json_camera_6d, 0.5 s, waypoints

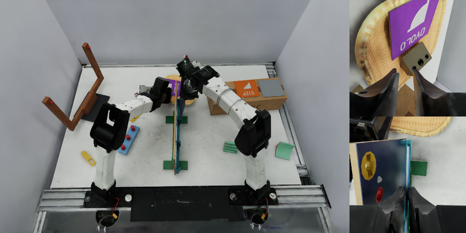R 44 -89 951, -14 0 99, 98 10 14, 3. L -25 -121 1105, 10 -28 95, 10 -95 -29, 21. Camera 959, -2 -51 -86
{"right": {"position": [0.044, -0.089, 0.951], "rotation": [0.101, -0.995, 0.013, 0.984, 0.102, 0.143], "gripper": 0.003}, "left": {"position": [-0.025, -0.121, 1.105], "rotation": [-0.990, -0.126, 0.071, 0.100, -0.952, -0.290], "gripper": 0.021}}

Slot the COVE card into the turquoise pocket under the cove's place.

{"right": {"position": [0.041, -0.071, 0.974], "rotation": [0.102, -0.995, 0.022, 0.986, 0.104, 0.128], "gripper": 0.000}, "left": {"position": [-0.025, -0.121, 1.105], "rotation": [-0.990, -0.126, 0.070, 0.101, -0.952, -0.289], "gripper": 0.022}}
